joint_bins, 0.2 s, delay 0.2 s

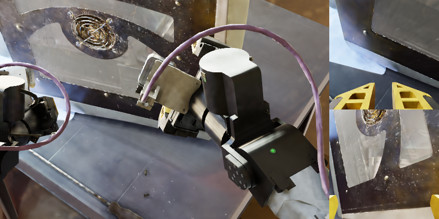R joints 31 50 52 -25 8 -53, 279 -91 304, 86 35 -37, 50 -40 77, 93. L joints -11 70 31 5 -4 -21, 351 177 130, 83 -8 -55, 8 -96 26, 13. Camera -189 -67 833, 61 1 -80, 1 -100 0

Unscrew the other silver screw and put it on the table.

131 142 121 160 119 104 255 130 126 121 153 139 148 34
